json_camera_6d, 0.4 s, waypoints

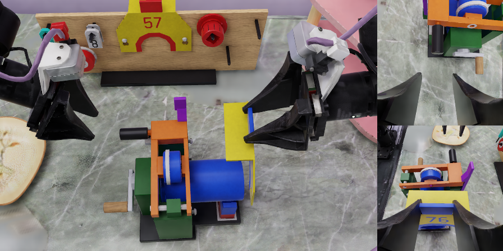R 89 -6 508, -97 11 20, 0 -87 48, 44. L -162 -7 589, 84 29 45, 4 80 -59, 45. Camera 706, -1 -51 -86
{"right": {"position": [0.089, -0.006, 0.508], "rotation": [-0.227, -0.471, -0.852, -0.004, -0.875, 0.484], "gripper": 0.044}, "left": {"position": [-0.162, -0.007, 0.589], "rotation": [0.536, -0.517, -0.667, 0.037, 0.804, -0.593], "gripper": 0.045}}

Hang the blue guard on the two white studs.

{"right": {"position": [0.049, 0.012, 0.525], "rotation": [-0.101, -0.502, -0.859, -0.032, -0.861, 0.508], "gripper": 0.030}, "left": {"position": [-0.162, -0.007, 0.589], "rotation": [0.536, -0.516, -0.668, 0.037, 0.805, -0.593], "gripper": 0.046}}
